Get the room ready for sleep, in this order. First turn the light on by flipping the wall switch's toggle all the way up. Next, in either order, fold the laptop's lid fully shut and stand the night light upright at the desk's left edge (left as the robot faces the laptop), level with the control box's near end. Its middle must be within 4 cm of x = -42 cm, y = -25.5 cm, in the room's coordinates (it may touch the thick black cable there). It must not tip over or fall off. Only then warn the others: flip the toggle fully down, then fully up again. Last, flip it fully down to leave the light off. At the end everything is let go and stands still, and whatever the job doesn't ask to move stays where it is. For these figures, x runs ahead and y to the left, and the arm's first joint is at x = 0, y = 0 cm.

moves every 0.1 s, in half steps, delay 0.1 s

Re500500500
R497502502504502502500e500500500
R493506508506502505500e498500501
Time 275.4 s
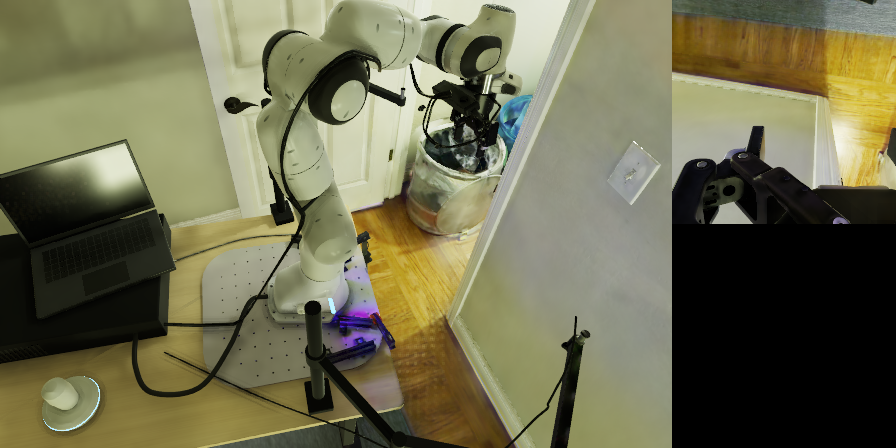C551 R586704477500599483457515589084e490611422

R488510511512504509500e500500503
R487512515517506512500e498500504
R485516519524508515500e496500505
R484516525528508517500e495500506
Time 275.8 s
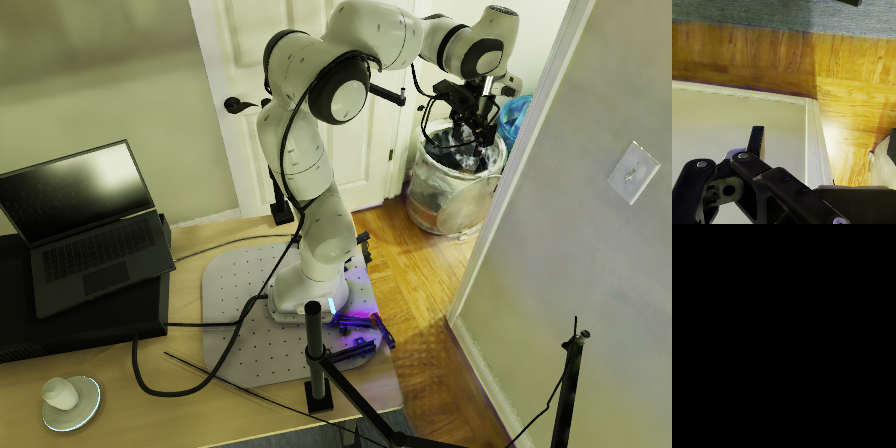C551 R584705479495599489459508591084e490611422

R485516529532510516500e493500508
R488516534537512515500e494502509
R491514537539514515500e493502510
R496508541544516514500e493502510
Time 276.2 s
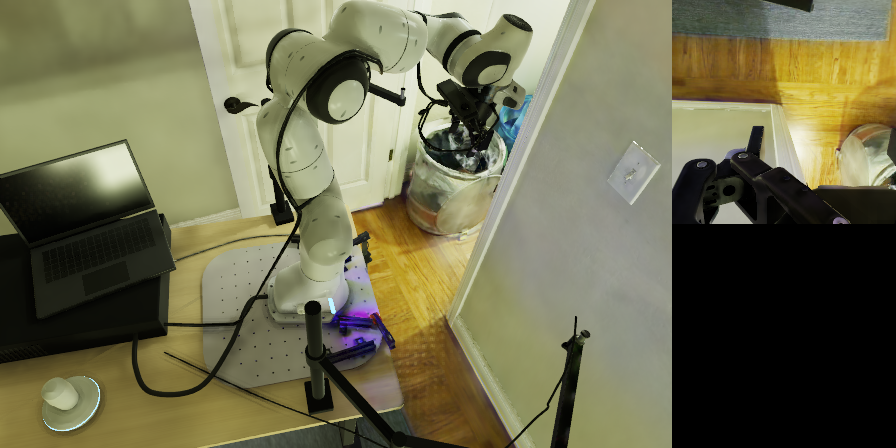C551 R582707484486599506465490593084e491611423

R504502542547518512500e491502512
R513496543550522510500e491502512
R524490542553524507500e491502514
R535484539554528504500e489502516
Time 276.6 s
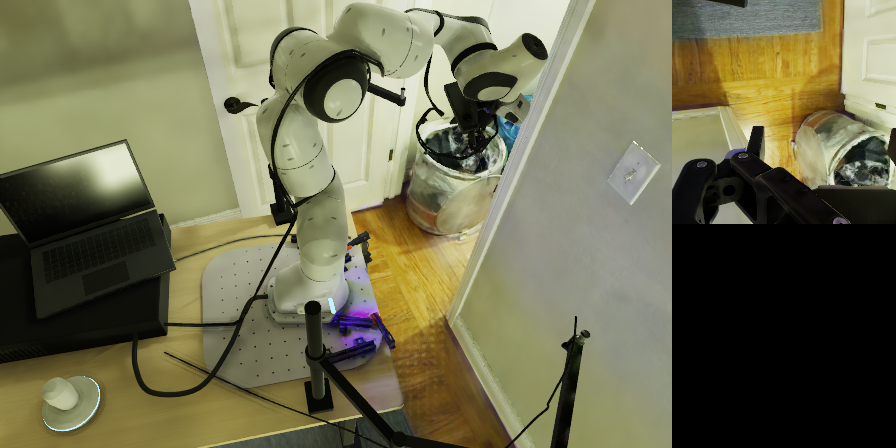C551 R582706492479593531476464590084e491611424

R548478534556532500500e491502517
R559472525555536496500e489502518
R572466515554538492500e489502518
R582462503553542490500e489504521
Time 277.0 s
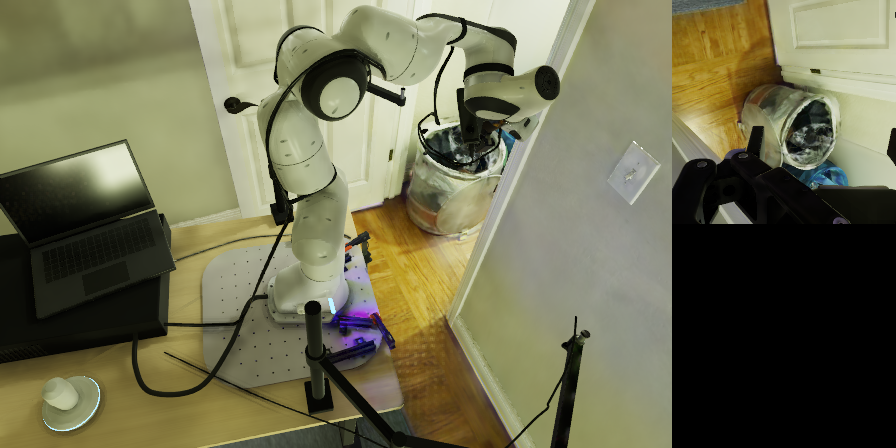C551 R590702498484578561492438578084e492611426

R591458491550546487500e489504521
R599456475548548484500e488504524
R606456457544552482500e488504524
R609456442543556480500e488504527
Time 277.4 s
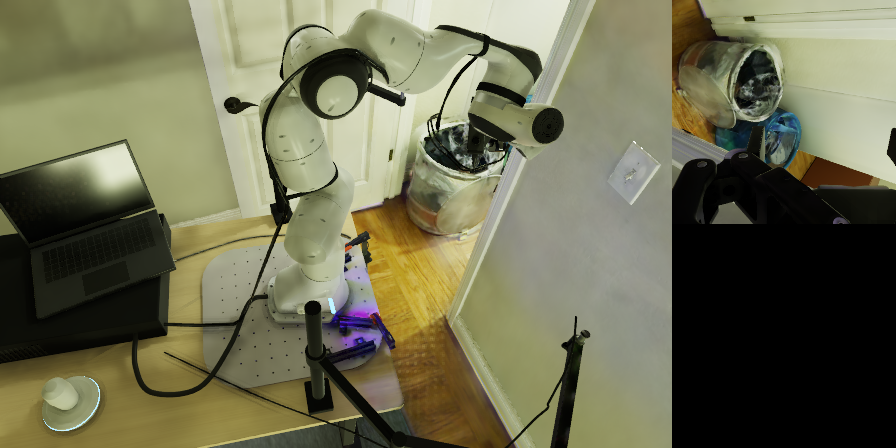C551 R605695498503557582504418557084e494612428

R610458424539558478500e488504527
R608462408534560479500e489506528
R604466396530560480500e490506530
R599468382527562479500e490506530
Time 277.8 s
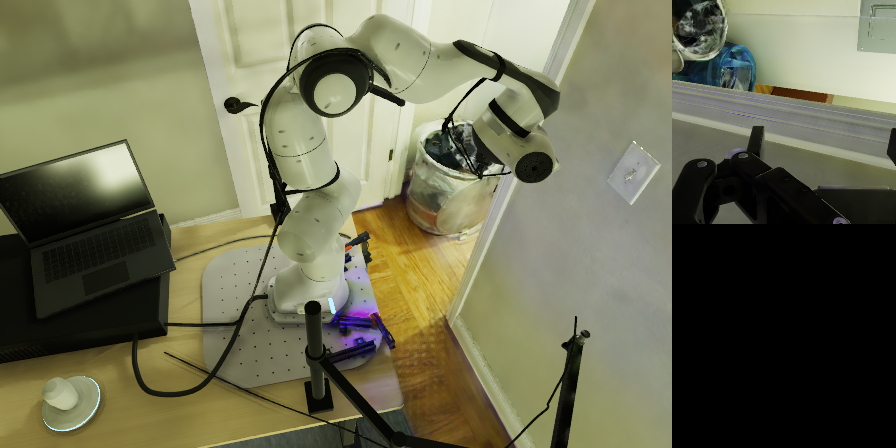C551 R623688488533535588510406534084e495612429

R590472374523562480500e493506530
R581478365520562480500e493506530
R570482361517560482500e493506530
R559486360513558485500e496506531
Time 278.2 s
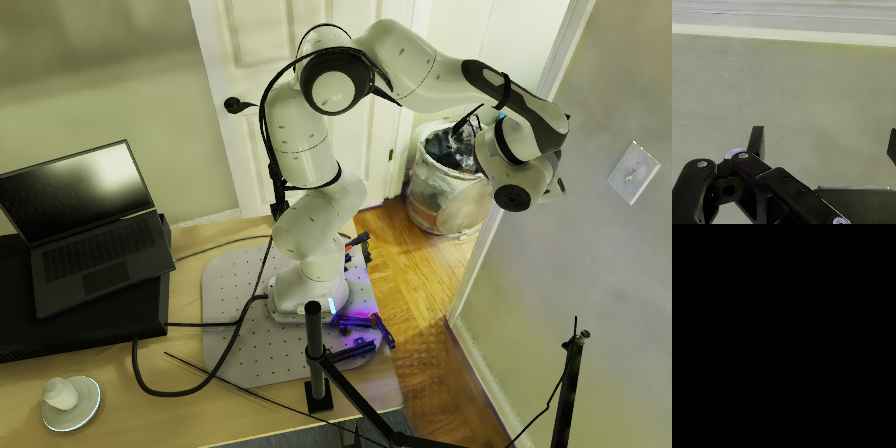C551 R637684472558519579509402517084e497612430

R549490360512556486500e496506531
R540494364509552488500e496506531
R529498373507550490500e496506531
R520500381504546492500e495506529
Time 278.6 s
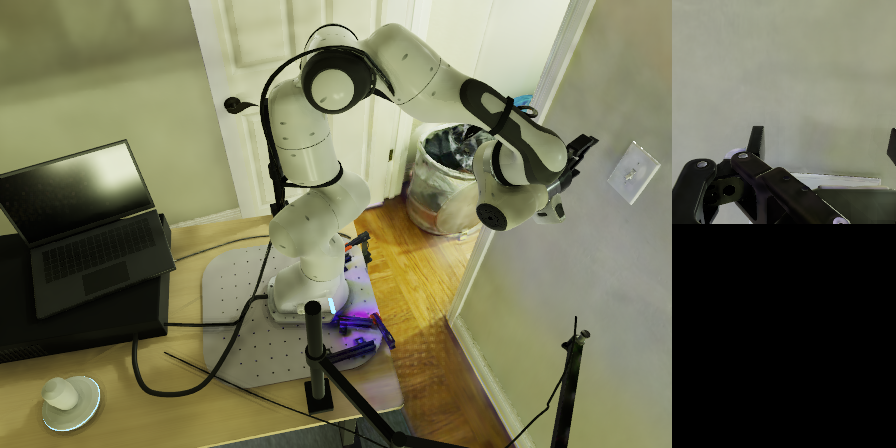C551 R648682449581506558504400505084e499613431

R513500395502540493500e495506529
R505500408501534494500e495506529
R502500423502530496500e493506528
R497502440500524497500e492506529
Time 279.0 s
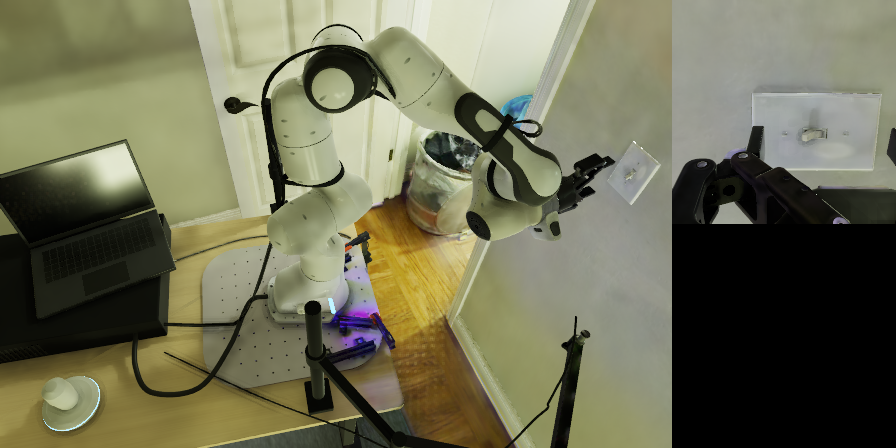C551 R651682435590501543501400500084e500613432

R495502461499516498500e491506527
R493500478497510500500e489506526
R493498488494506499500
R491498492494506499500
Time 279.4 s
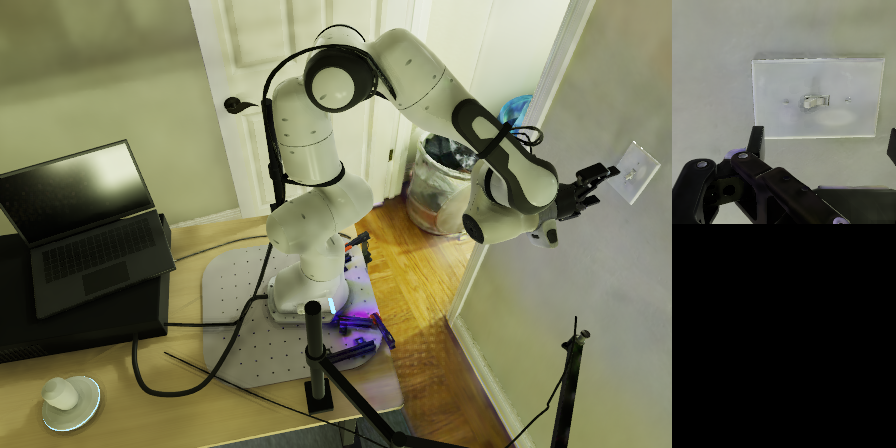C551 R652682428594499535500400498084e501613432

R491498494494506499500
R491498494496504501500
R491498494496504501500
R492498496
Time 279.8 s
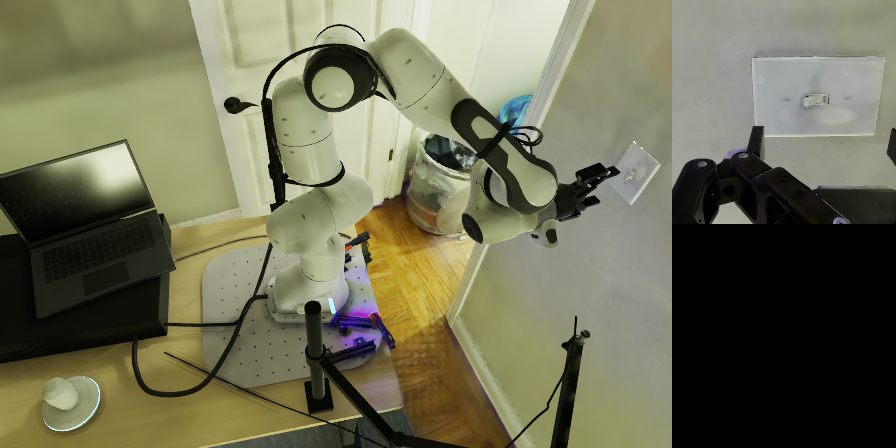C551 R652682427594499535500400498084e501613433

R495498496
R496498498
hold
hold
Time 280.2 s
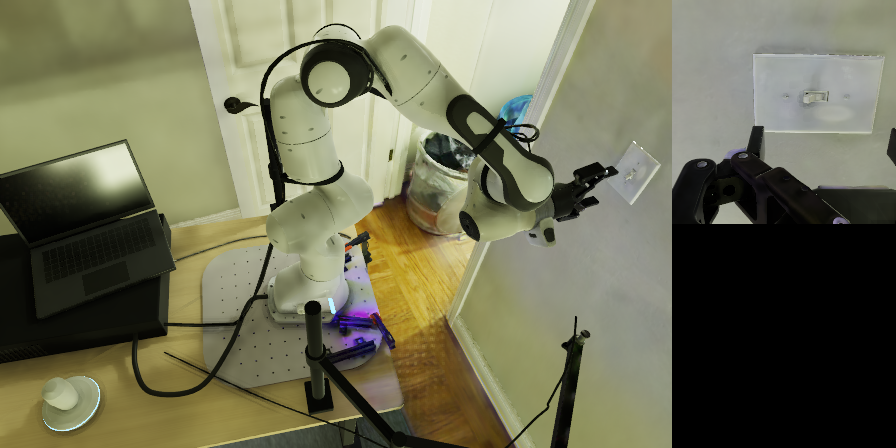C551 R651682427594500533500400501084e499614435

hold
hold
hold
hold
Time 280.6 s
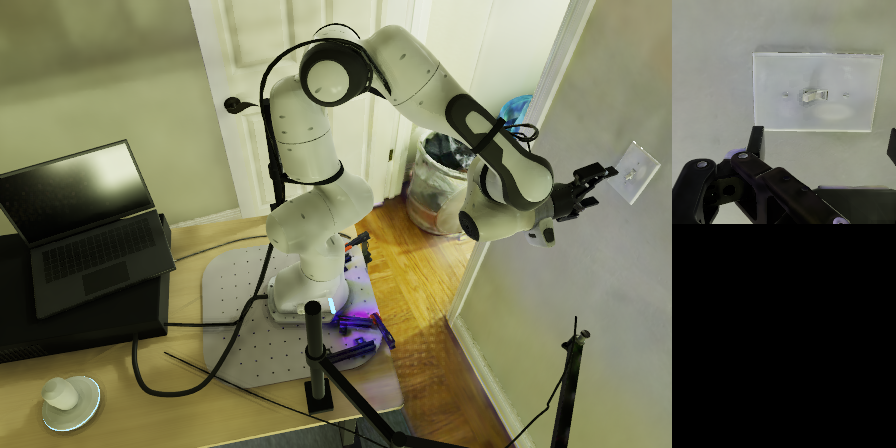C551 R651682427594500533500400501084e499614436

hold
R519506515500500500470
R536510528500500500470
R554512534500502500460
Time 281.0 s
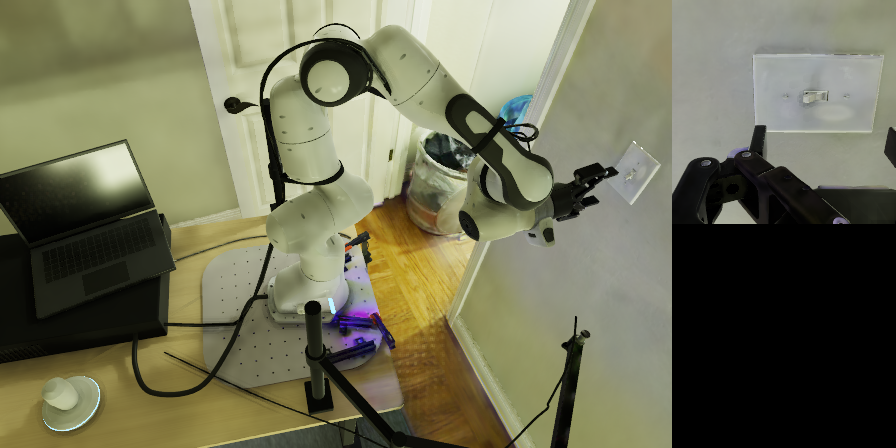C551 R651682428594501533501400500077e499614435

R568510533499502498460
R567506522499502498462
R563504510500502497471
R554502502500502497475
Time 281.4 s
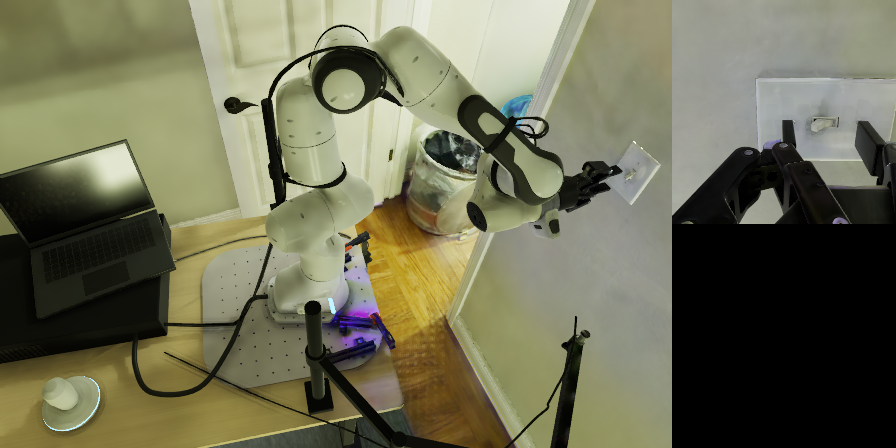C551 R656684433594502533502400500045e503613432

R550504500500502497484
R537504499498502497494
R529502498
R520502497
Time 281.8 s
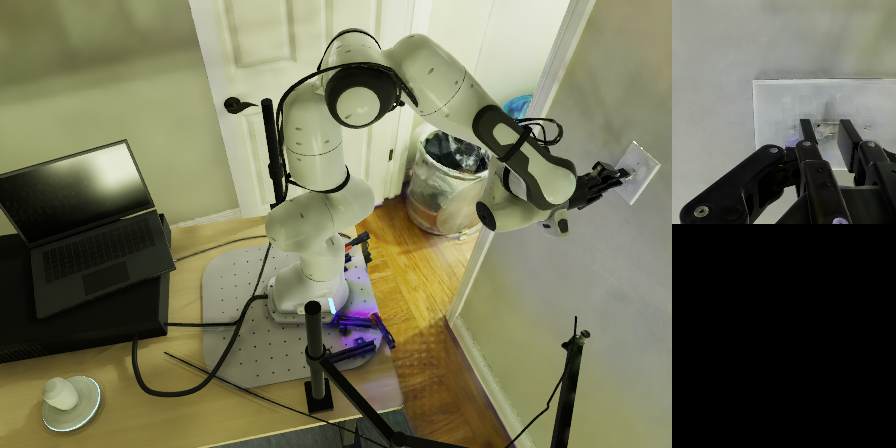C551 R662684434594501533501400499020e508613424

R516500498
R513500498
R513500498
R510502497
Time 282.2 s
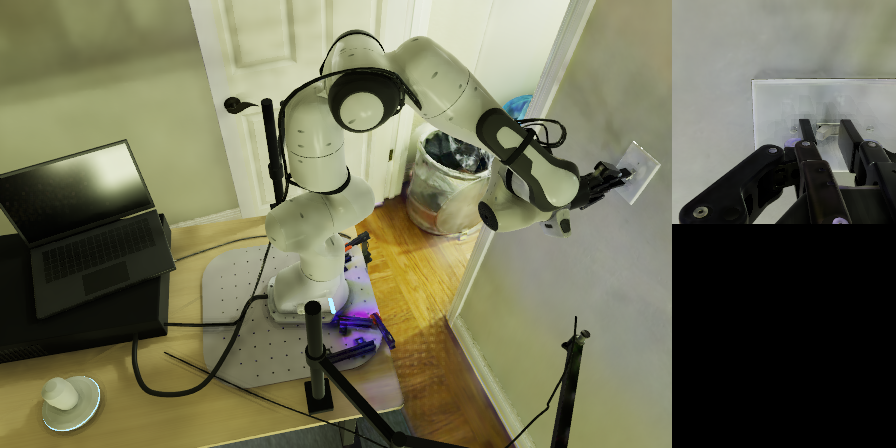C551 R663684434595500533501400499021e510613422

R508502497
R505502496
hold
hold
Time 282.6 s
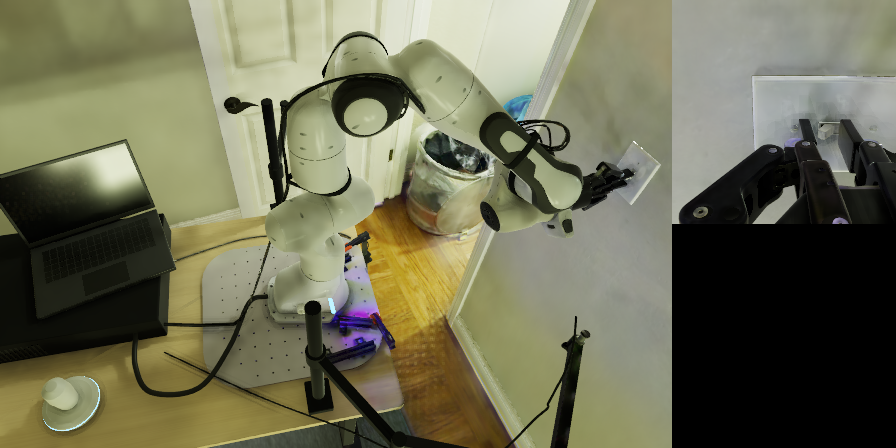C551 R664684434595500532500400500021e511613420

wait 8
R498496501
R500490503
R500486503
R500484503
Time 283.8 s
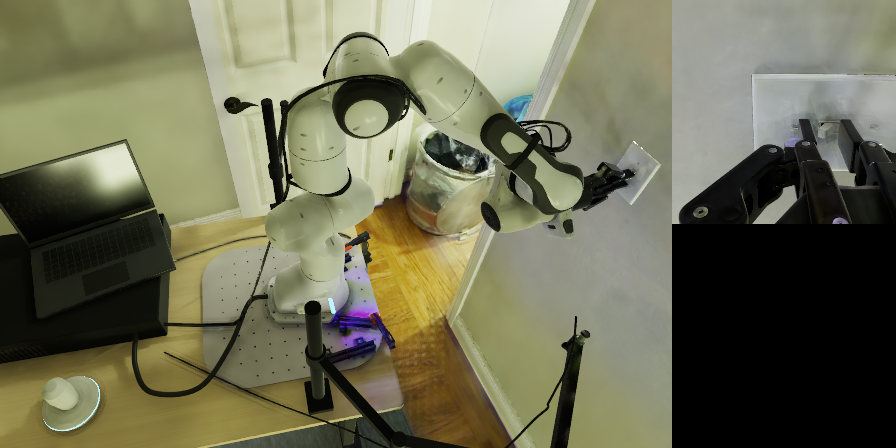C551 R664684433595500532500400501021e511613419

R500482503
R497482502
R496482501
R494478502
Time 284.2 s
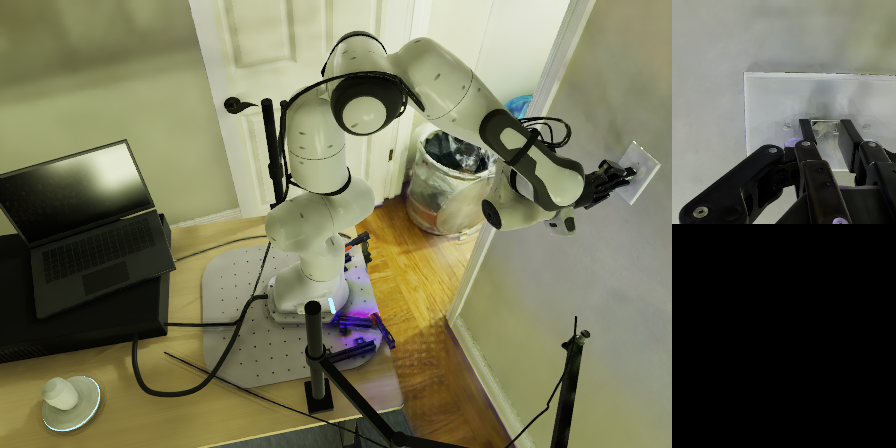C551 R664682433595500532500400502021e510613421

R494476502
R495474504
R495474504
R495476504
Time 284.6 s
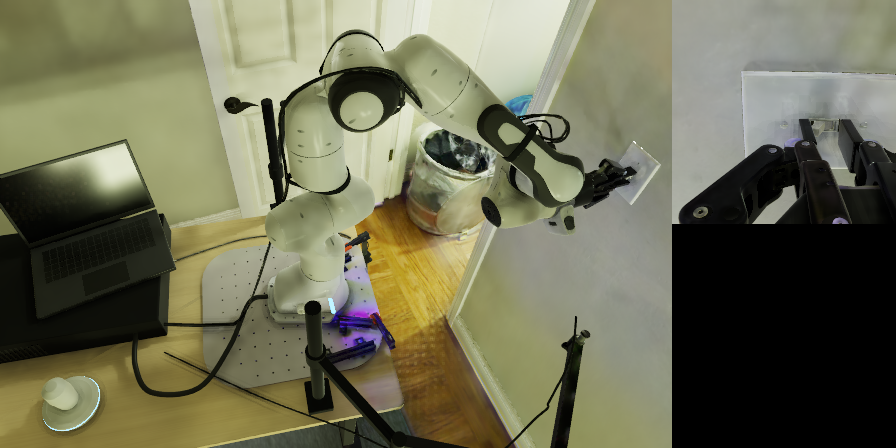C551 R664682433595502531501400502021e509613422

R498478504
R498482504
R498484504504496499500
R498486504504496499500
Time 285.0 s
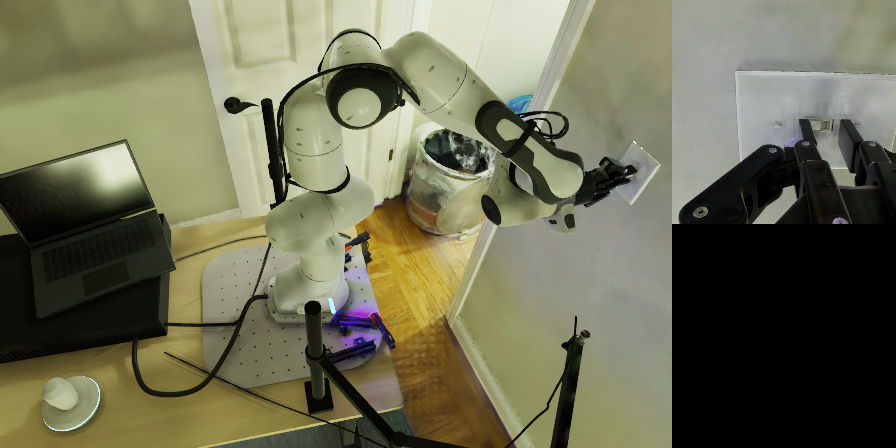C551 R664680433595501531501400502021e508613424

R498488504
R498492504
R498494504
R498500504
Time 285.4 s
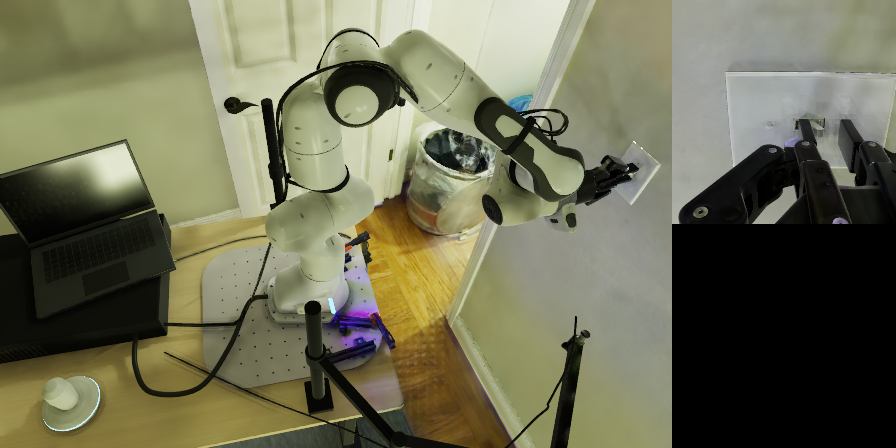C551 R664679433595501532501400500021e508613425

hold
hold
hold
hold
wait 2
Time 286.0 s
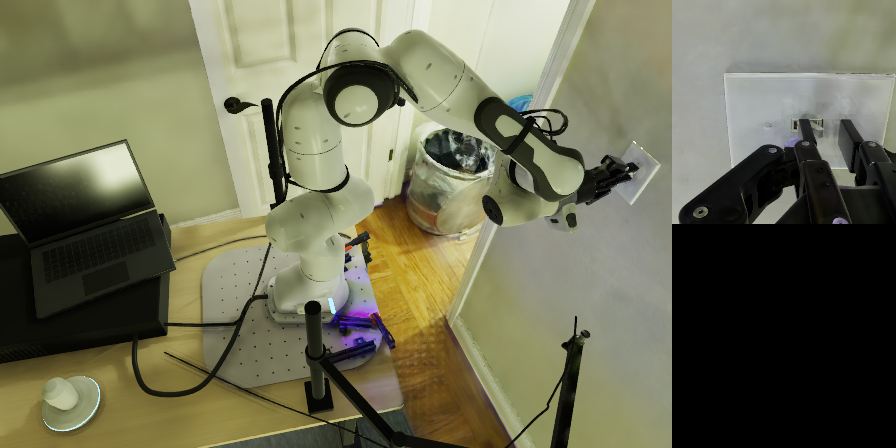C551 R664679433595501532501400500021e508613425

hold
hold
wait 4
R478502491
R457502483
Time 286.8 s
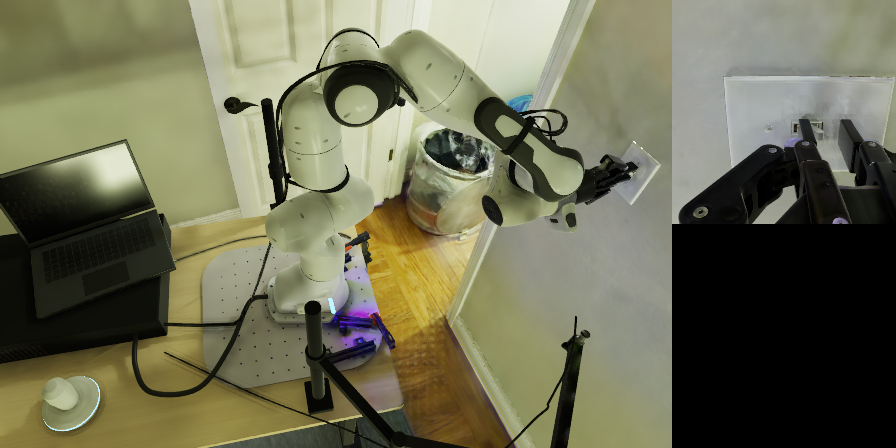C551 R663679434595500533500400500021e508613425

R434488450500502500500
R419472421498506501500
R413446385498508501500
R410428365498510501500
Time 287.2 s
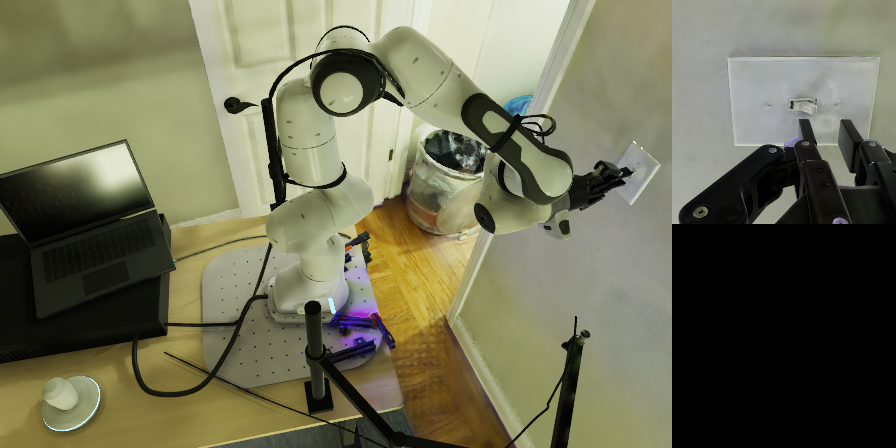C551 R657677427594500533500400499021e502613431

R408420356497510502500
R406420353498510504500
R405426356498508504500
R407430355501508504500
